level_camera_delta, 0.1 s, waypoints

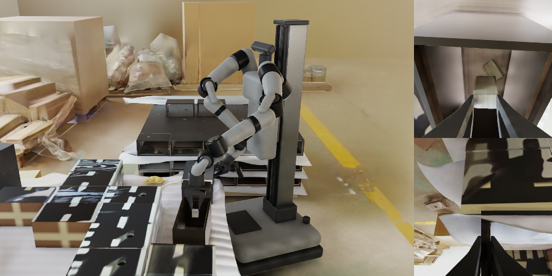R 32 812 1705, -60 80 3, -5 0 -100, 9. L -42 725 1253, -5 100 -7, 100 5 -6, 23. Camera 851, 0 34 94, 100 0 0

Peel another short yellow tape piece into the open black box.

R501501500500500499491 L500523502501501500495
